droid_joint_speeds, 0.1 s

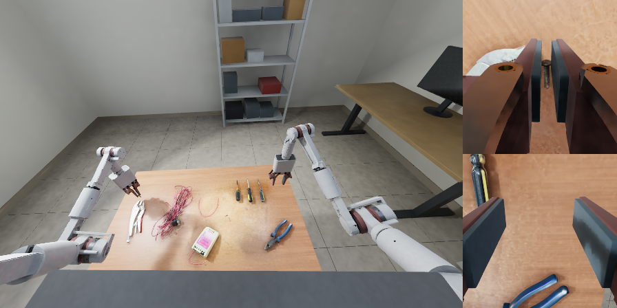R joints 144 -86 -112 -67 22 117 18, 596 -217 129, 0 -1 -100, 4 -100 1, 45. L joints -111 -72 95 -85 -20 106 -61, 580 556 58, -1 0 -100, 85 -53 -1, 6. Torso joints 601. Base. Camera 114 0 816, 71 3 -70, 1 -100 -3

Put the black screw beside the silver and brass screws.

[0.00, 0.00, 0.00, 0.00, 0.00, 0.00, 0.00, 0.41, -0.04, -0.29, -0.09, -0.49, 0.27, 0.56, -0.85, 1.00, 0.000, 0.000, 0.000, 0.00]
